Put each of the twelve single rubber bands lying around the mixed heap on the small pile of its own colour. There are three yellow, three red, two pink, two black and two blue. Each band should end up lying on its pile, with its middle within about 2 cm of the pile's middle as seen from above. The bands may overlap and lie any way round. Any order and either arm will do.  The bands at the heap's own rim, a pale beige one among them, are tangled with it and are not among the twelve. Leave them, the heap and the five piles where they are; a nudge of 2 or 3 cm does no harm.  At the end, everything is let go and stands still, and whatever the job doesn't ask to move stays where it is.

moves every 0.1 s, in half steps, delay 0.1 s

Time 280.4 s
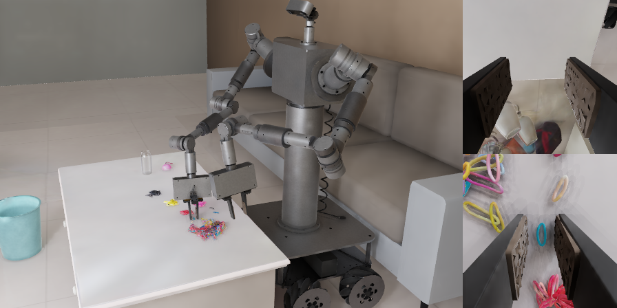C520 R461722673504599486402501478019e498628764 L506686610516599495591487540040e564607558

R500502500
R500496500
R500496500500500500486
R500500500502500501486
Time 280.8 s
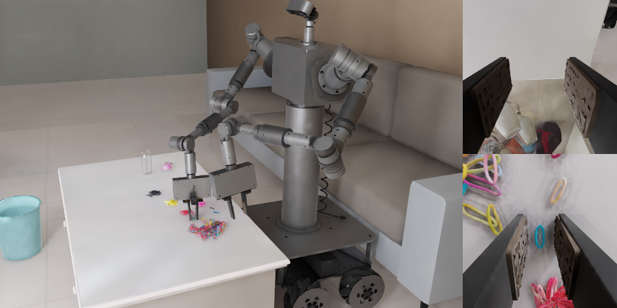C520 R461722673504599485402501478013e498628763 L506686610516599495591487540040e564607558

hold
hold
hold
hold
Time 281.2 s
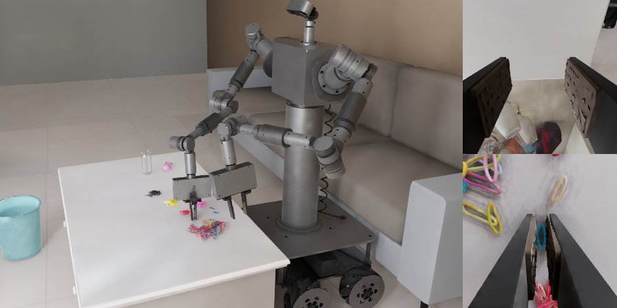C520 R461722673504599486402501478006e498628763 L506686610516599495591487540040e564607558

R500490500
R500480500
R500476500
R500476500
R500476500
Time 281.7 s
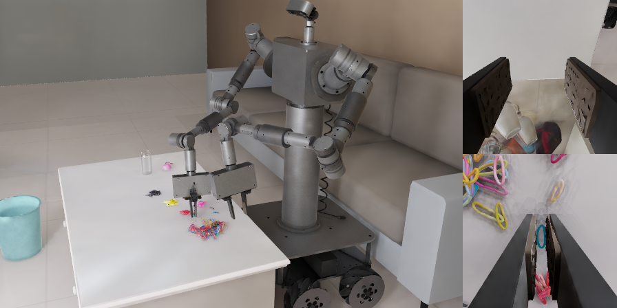C520 R461718673504599486403501478006e498628764 L506686610516599495591487540040e564607558

R500476500
R502478501
R500478500
R500488500
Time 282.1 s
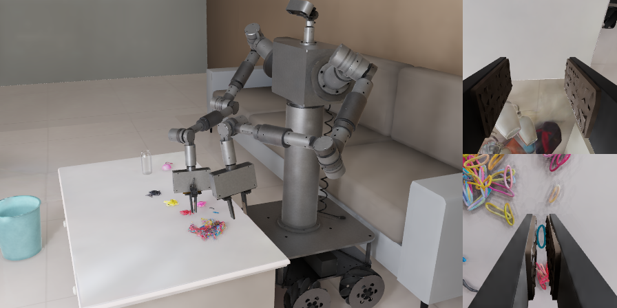C520 R461713673504599486403501478006e499629764 L506686610516599495591487540040e564607558

hold
hold
hold
R490502516e500508511
R464506559503504499500e495522537
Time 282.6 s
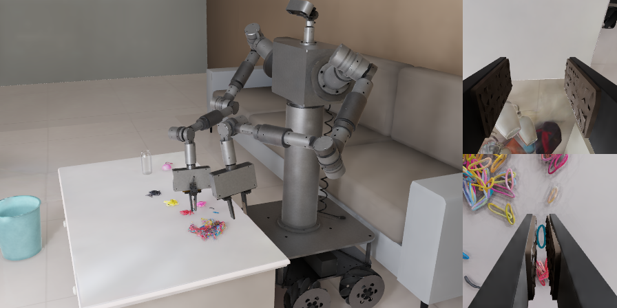C520 R461712673504599486403501478006e498630766 L506686610516599495591487540040e564607558

R435516619506510496500e492540569
R416522678510514495500e494552600
R414526726516516497500e502556624
R427522754520516499500e511554638
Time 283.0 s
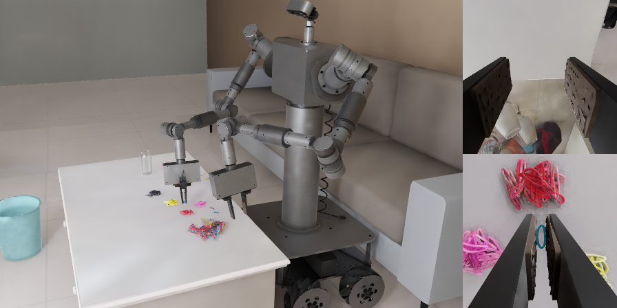C520 R447715701505599491401504484006e498637781 L506686610516599495591487540040e564607558

R450512761520514499500e523546640
R472502741519510501500e529534630
R492498693517508500500e528520604
R499496619513504500500e518510562
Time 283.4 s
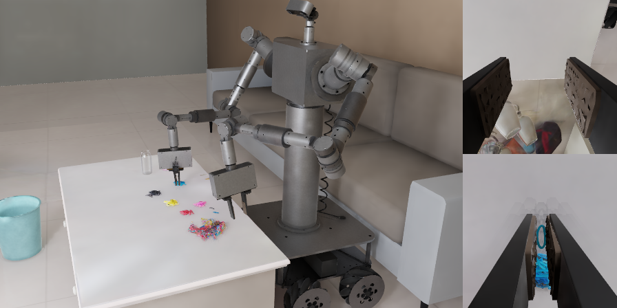C520 R437716752505600504400506494006e501646806 L506686610516599495591487540040e564607558

R502498548e508502524
R499500508
hold
hold
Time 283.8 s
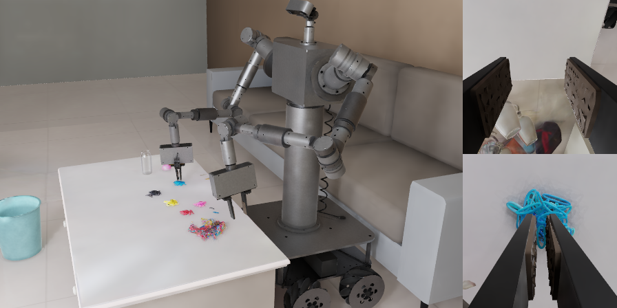C520 R437716762505600508400506495006e503647813 L506686610516599495591487540040e564607558

hold
R501504498
R499508497
R499508497
R499508497
R499506496
R499506496
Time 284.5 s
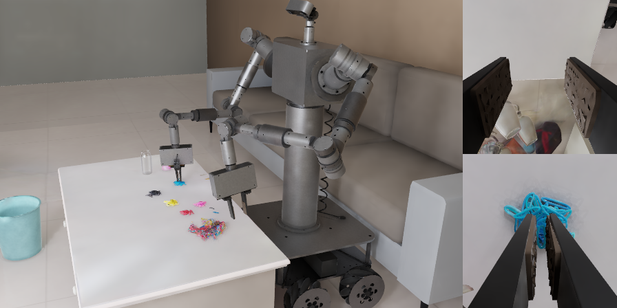C520 R437717761505600508400506495006e503647813 L506686610516599495591487540040e564607558

R501504498
R500502500500500500511
R500502500500500500511
R500500500500500500505
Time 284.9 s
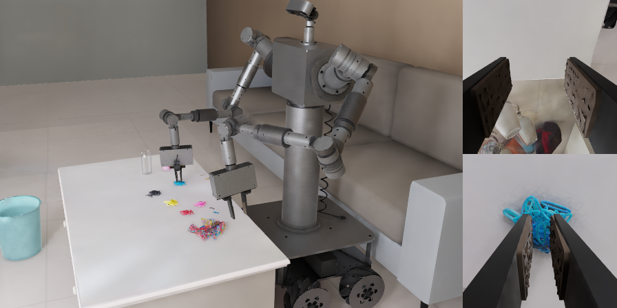C520 R437718761505600508400505495014e503647812 L506686610516599495591487540040e564607558

hold
hold
hold
R500490500
R501480498
